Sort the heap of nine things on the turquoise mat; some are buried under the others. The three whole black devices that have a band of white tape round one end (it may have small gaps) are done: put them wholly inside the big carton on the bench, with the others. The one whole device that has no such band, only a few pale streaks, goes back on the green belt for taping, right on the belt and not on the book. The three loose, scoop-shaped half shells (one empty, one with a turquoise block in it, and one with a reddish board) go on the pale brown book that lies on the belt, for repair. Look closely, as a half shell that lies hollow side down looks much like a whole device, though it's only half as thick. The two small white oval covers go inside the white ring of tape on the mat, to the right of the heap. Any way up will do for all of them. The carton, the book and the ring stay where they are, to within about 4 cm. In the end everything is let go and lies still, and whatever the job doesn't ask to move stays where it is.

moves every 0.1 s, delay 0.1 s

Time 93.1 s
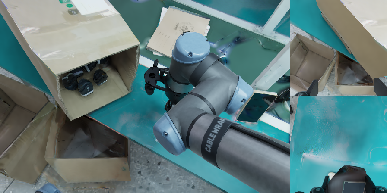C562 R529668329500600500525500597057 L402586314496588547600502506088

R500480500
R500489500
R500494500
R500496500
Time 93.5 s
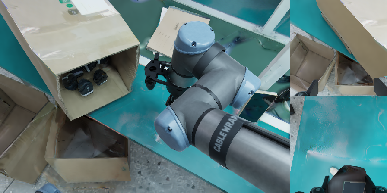C562 R529661329500600500525500597057 L402586314496588547600502506088

hold
hold
hold
hold
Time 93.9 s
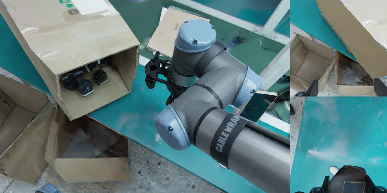C562 R529660329499600500525500597057 L402586314496588547600502506088

hold
hold
hold
hold
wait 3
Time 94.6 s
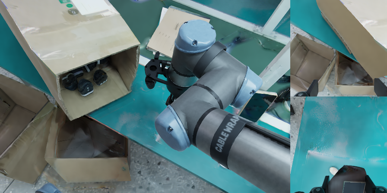C562 R529661329500600500525500597057 L402586314496588547600502506088

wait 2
R498499504500501500490
R494496515500505500490
R489492532500511500490
R483488554500518500490
R480486576500524500490
R478487596500531500490
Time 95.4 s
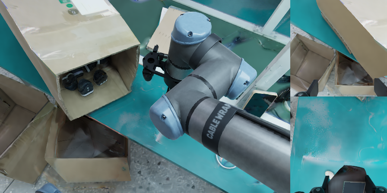C562 R526659335500600500532500595057 L402586314496588547600502506088

R481490614500536500490
R486496627500540500490
R491499601500531500490
R498505606500532500490
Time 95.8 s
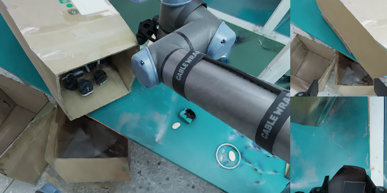C562 R522657360500600500557500582057 L402586314496588547600502506088

R505511610500534500490
R513518618500536500490
R521524620500538500490
R527528614500537500490
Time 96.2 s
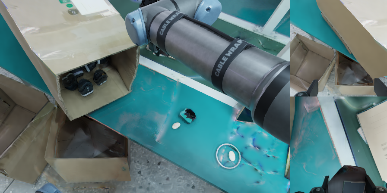C562 R523659390500600500580500560057 L402586314496588547600502506088

R530530600500533500490
R529528582500528500490
R524522560500521500490
R516515538500513500490
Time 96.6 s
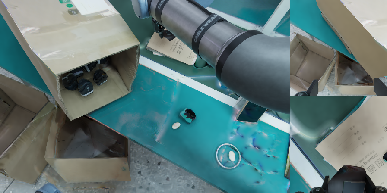C562 R530665411500600500592500539057 L402586314496588547600502506088

R510509522500508500490
R505504511500504500490
R503502505
R502500503
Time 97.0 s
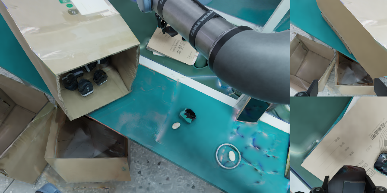C562 R533668418500600500595500531057 L402586314496588547600502506088

hold
hold
hold
hold
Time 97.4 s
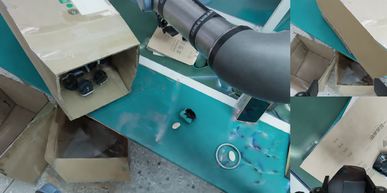C562 R533668419500600500595500531057 L402586314496588547600502506088

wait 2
R499504499
R499507499
R499511499
R499514499
R499515500
R499515500
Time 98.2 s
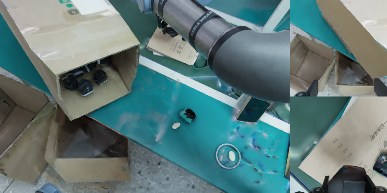C562 R533670419500600500595500531057 L402586314496588547600502506088

R499515500
R499515500
R499516499
R500516499
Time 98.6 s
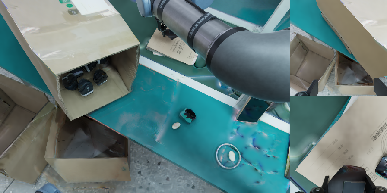C562 R533674419500600500595500531057 L402586314496588547600502506088

R500516499
R500516499
R499515500
R499515500
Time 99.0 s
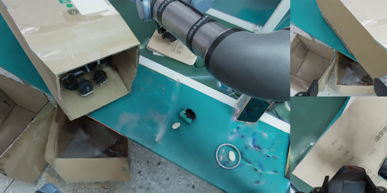C562 R533678419500600500595500531057 L402586314496588547600502506088

R499515500
R499516499
R500514499
R500513499
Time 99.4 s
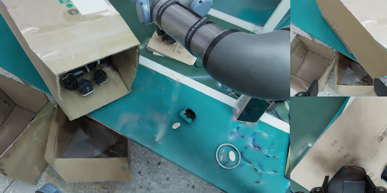C562 R533681419500600500595500531057 L402586314496588547600502506088

R499510500500500500517
R499507500500500500517
R499504500500500500517
R499503500500500500517
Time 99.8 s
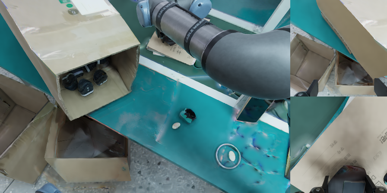C562 R533683419500600500595500531057 L402586314496588547600502506088

R499502499500500500516
R500501499
R500490499
R500479499
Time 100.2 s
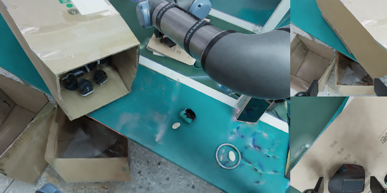C562 R533684419500600500595500530074 L402586314496588547600502506088

R500468500
R499459501
R499465501
R499474501
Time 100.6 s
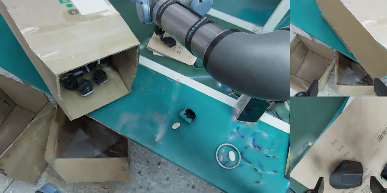C562 R533678418500600500595500531074 L402586314496588547600502506088

R500483501
R500489501
R500492501
R500494501
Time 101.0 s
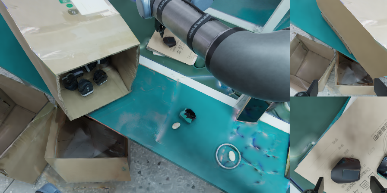C562 R533674418500600500595500531074 L402586314496588547600502506088

R500495500
R500497500
hold
hold
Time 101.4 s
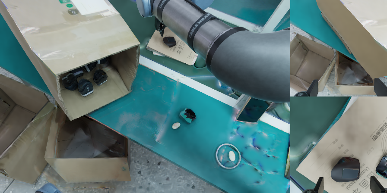C562 R533673419500600500595500531074 L402586314496588547600502506088

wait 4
R500501498
R499499492500503500500
R497496483500507500500
R496492472500512500500
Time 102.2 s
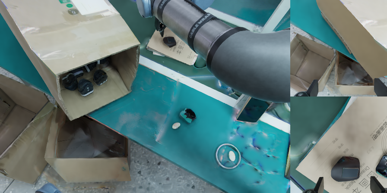C562 R533673417500600500596500529074 L402586314496588547600502506088

R495489459500516500500
R495488447500521500500
R496487435500525500500
R498488424500529500500
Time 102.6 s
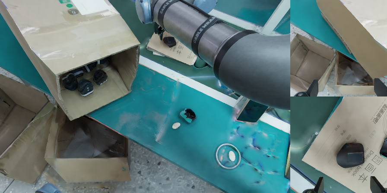C562 R532671409500600500598500518074 L402586314496588547600502506088

R501489414500532500500
R505492406500534500500
R510495399500536500500
R514499395500536500500
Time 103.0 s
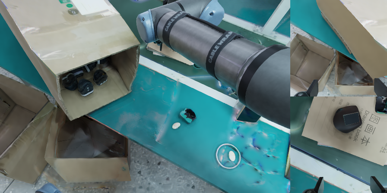C562 R532668389500600500600500492074 L402586314496588547600502506088

R519503393500537500500
R523507394500536500500
R526511397500535500500
R528514402500533500500
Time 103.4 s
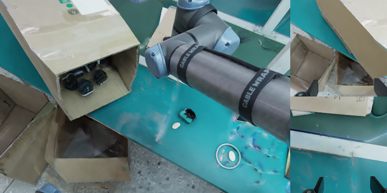C562 R536669361500600500591500459074 L402586314496588547600502506088

R529516409500531500500
R528517419500528500500
R525516430500524500500
R521514444500519500500
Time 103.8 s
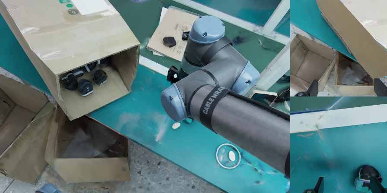C562 R541672342500600500580500440074 L402586314496588547600502506088

R516511459500514500500
R510507474500509500500
R506504485500505500500
R503502493
